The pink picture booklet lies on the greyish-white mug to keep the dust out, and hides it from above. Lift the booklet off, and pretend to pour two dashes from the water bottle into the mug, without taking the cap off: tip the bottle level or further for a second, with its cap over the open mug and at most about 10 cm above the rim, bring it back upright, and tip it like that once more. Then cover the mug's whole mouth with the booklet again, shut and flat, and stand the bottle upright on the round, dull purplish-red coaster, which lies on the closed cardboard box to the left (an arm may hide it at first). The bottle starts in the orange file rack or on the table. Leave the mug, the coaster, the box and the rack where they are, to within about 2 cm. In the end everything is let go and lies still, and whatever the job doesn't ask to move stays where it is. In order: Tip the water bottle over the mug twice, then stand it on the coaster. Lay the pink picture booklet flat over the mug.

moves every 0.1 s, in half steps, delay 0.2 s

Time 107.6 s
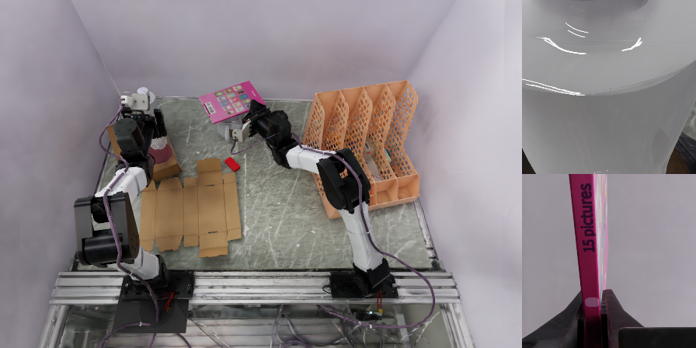C559 R498693438436504577497400503006 L419680410497505600600504503058

R485568508509500505494 L502508494515506494490
R487576506505500504494 L501510498512504496490
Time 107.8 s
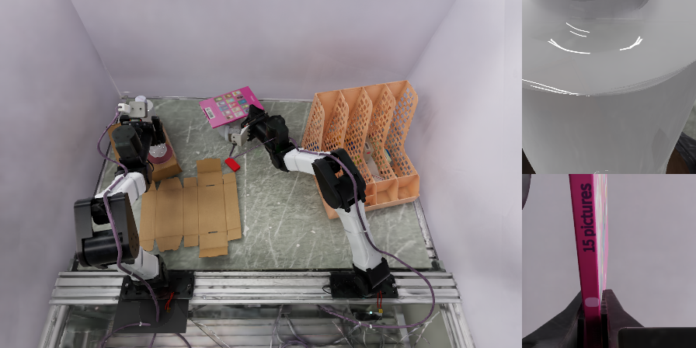C559 R497698438437505577497400504006 L418685408497507600600501503058

R488558504 L499508502508504496490
R489532503505500504494 L499504502505504497490
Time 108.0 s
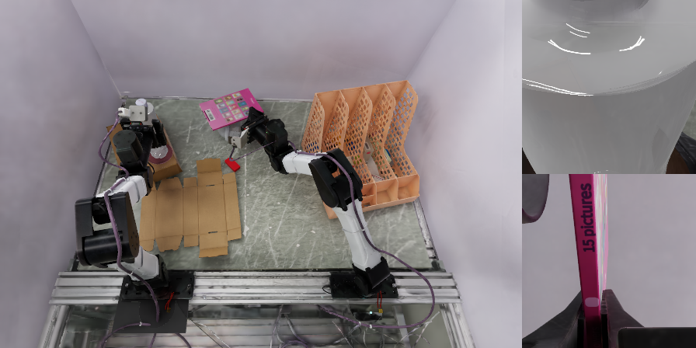C559 R497703439437504577497400503006 L418686407497504600600501503058

R489512503507500504540 L498504499503504497535
R489512503505498504540 L498504499501504496535
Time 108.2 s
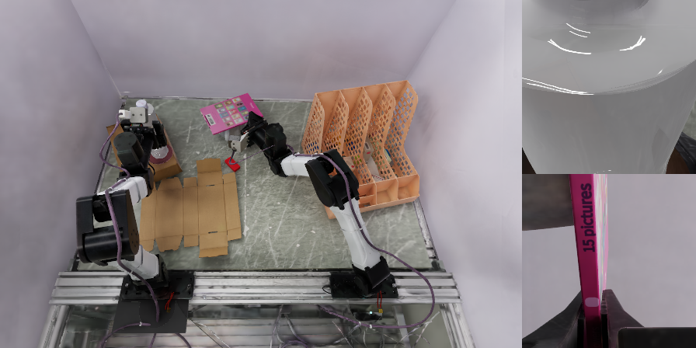C559 R497707439437505577497400503006 L418687408497503600600501503058

R489516503504498501540 L498504499501504496533
R491526503500498500509 L499514497
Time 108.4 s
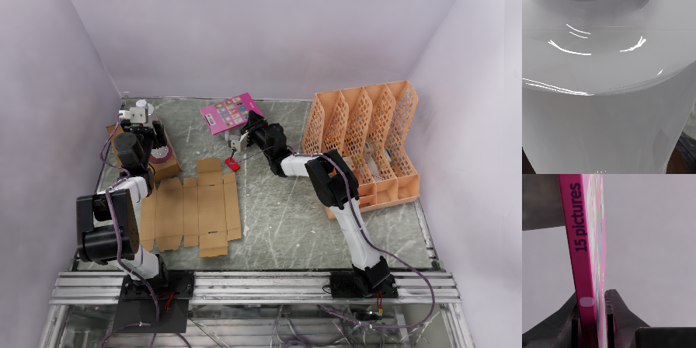C559 R497706439437502578498400501027 L418686408498501600600501502073

R491532503498498499505 L499518497495502496500
R494540500495498496500 L499522497493502496500
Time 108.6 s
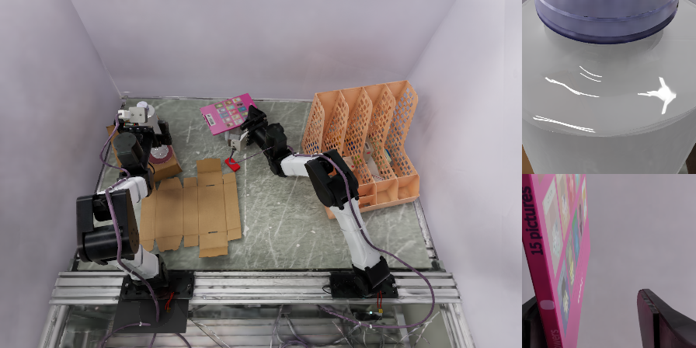C559 R496704439437499578500400499049 L418684408498499600600501502091

R496534499495498496500 L501522498493502496500
R498516499 L501520498494502498500
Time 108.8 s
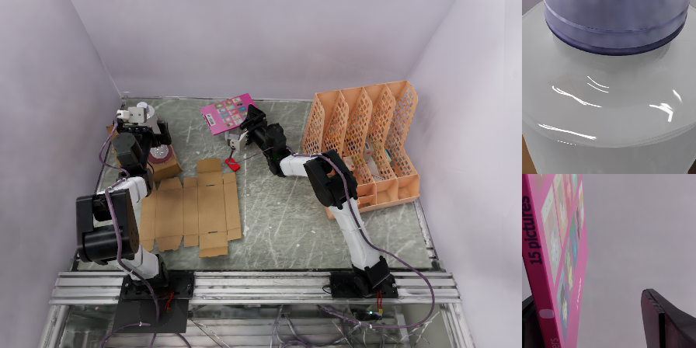C559 R496705439437499578500400498051 L418684408498499600600501502091

R513498481 L502508469
R530494461 L501496439
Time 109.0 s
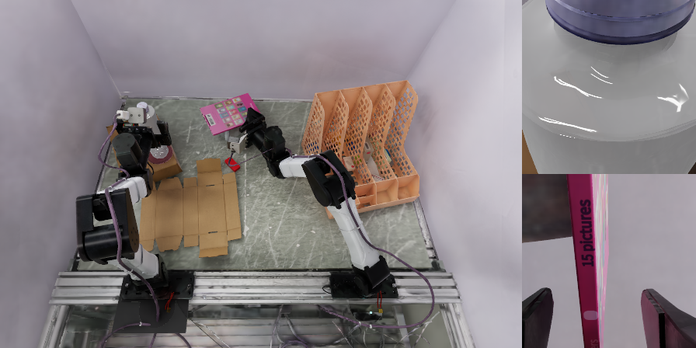C559 R495708439437500577499400500051 L418686408499500600600500501091

R535494457 L501486433
R542466451 L501450429
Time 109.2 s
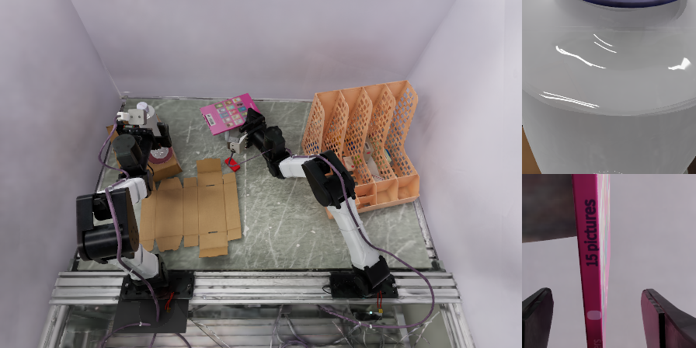C559 R496710438437501577499400500051 L418688406499502600600499501091

R539422452507500504500 L501434433
R541410448509500505500 L503444429
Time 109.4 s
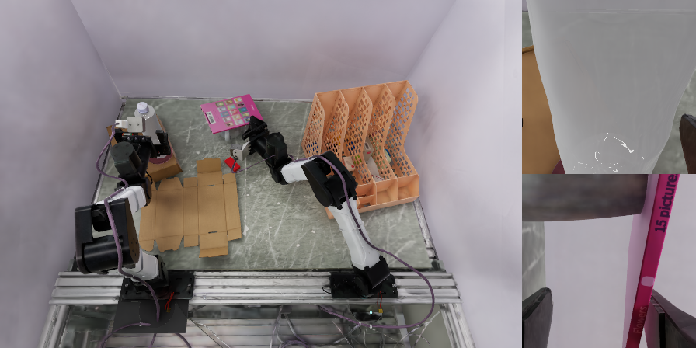C559 R498715434437505577496400504051 L418688400499503600600499501091

R535416457509500505500 L502462437
R537406460509500505500 L504458436492500497500
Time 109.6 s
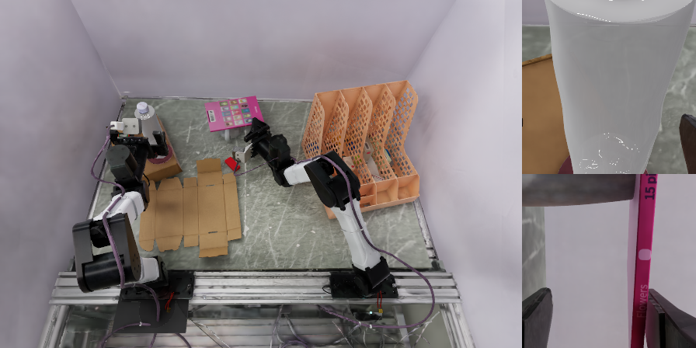C559 R501713431437506577496400504051 L418681395499499600600500501091

R539400458505500504500 L504452430489500496500
R534416467 L503466446489500496500
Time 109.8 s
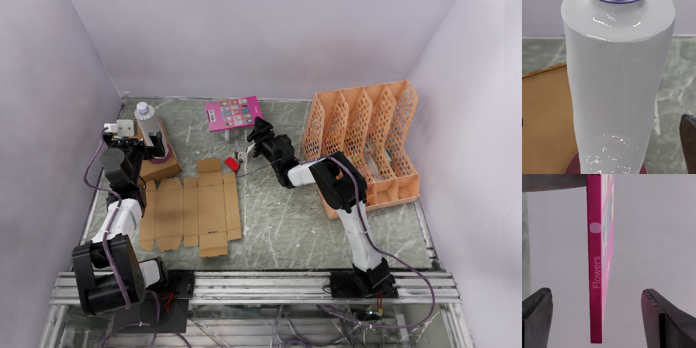C559 R503707428437504577497400503051 L418676391499496600600501501091

R525432481 L503472467492502497500
R518468491 L503492492492502499500
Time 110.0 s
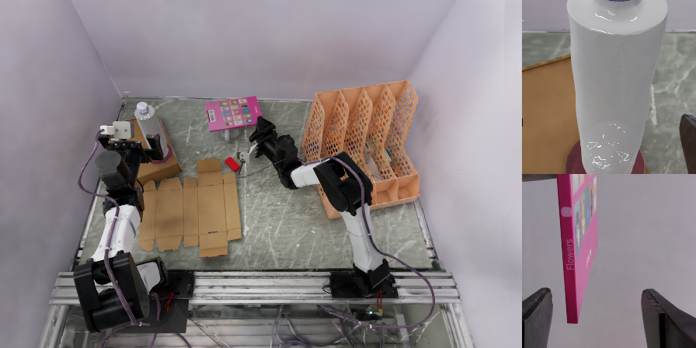C559 R504702425436502577498400502051 L418673385498498600600500502091

R516504495 L502506501490502499500
R516508495495500496500
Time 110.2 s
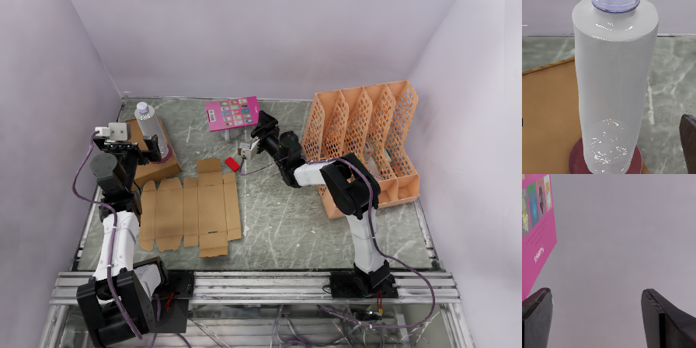C559 R505695424436498577500400498051 L418670383499498600600500501091

R511496497 L500486500
R505484497 L499482502
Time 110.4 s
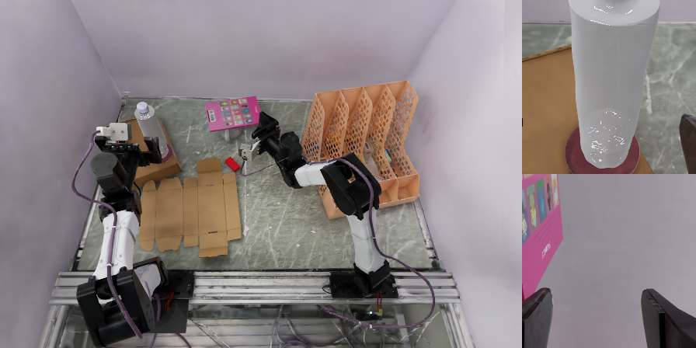C559 R506697423436501577499400500051 L418672383499501600600499501091

R501482498 L499486502
R498490499 L500492500
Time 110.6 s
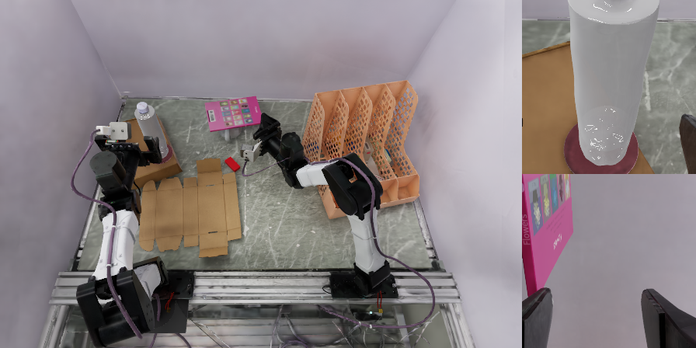C559 R507697423437502577498400502051 L418672383499502600600498501091

hold
R498504499
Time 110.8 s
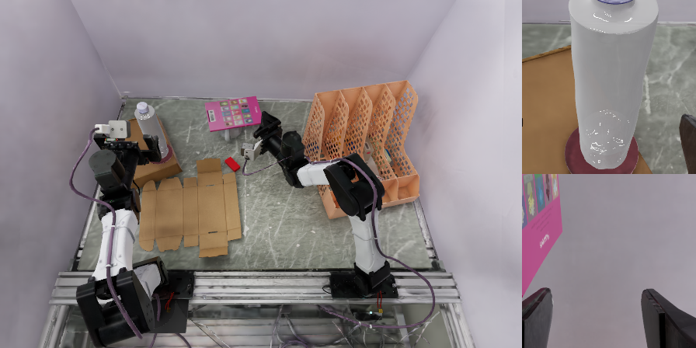C559 R507695423436501577499400500051 L418671383499502600600498501091

R498504499
R498504499
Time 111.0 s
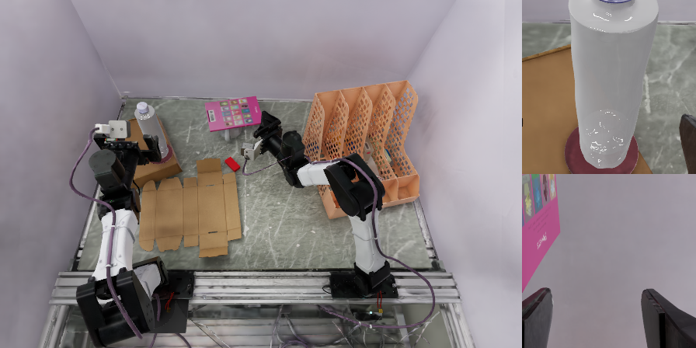C559 R507695423436501577499400500051 L418671383499502600600498501091

R498504499
R498504499 L500496500
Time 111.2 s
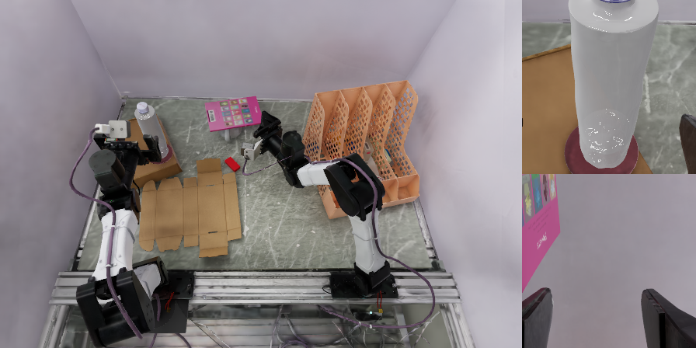C559 R507695423436501577499400500051 L418671383499502600600498501091

R498504499
R498504499
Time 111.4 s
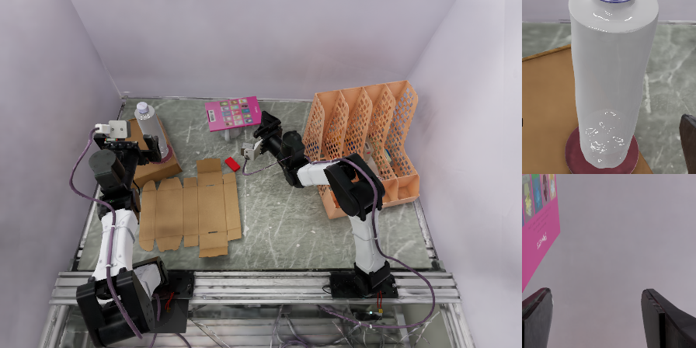C559 R507695423436501577499400500051 L418671383499502600600499501091

R498504499
hold
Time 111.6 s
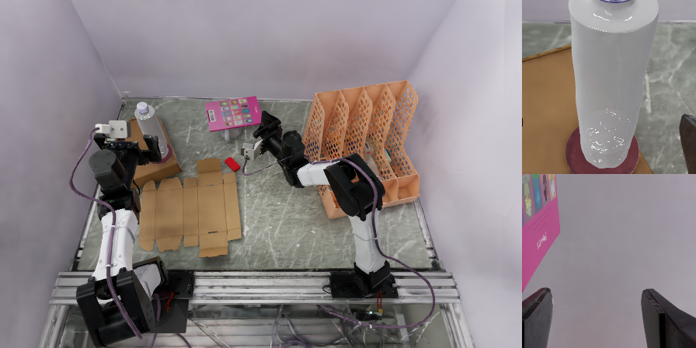C559 R507695423436501577499400500051 L418671383499502600600499501091

hold
R500504500
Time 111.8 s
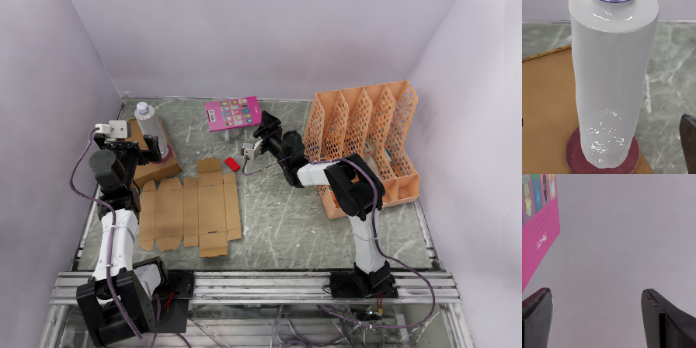C559 R507695423436501577499400500051 L418671383499502600600499501091

hold
hold
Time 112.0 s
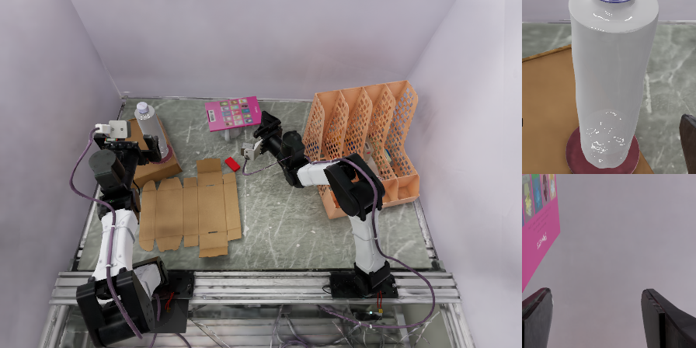C559 R507695423436501577499400500051 L418671383499502600600499501091

hold
hold
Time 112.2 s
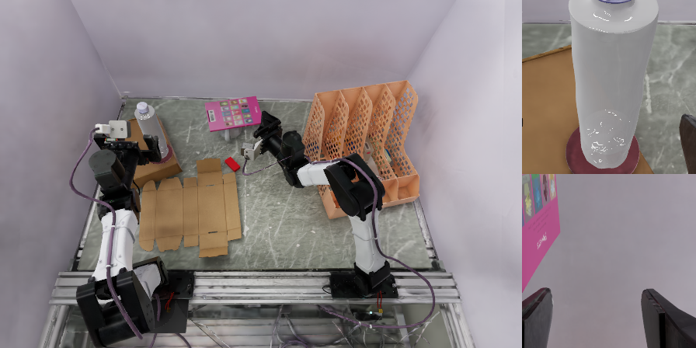C559 R507695423436501577499400500051 L418671383499502600600499501091

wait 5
R500504500
R500504500
R500504500
R499504502
R499504502
done
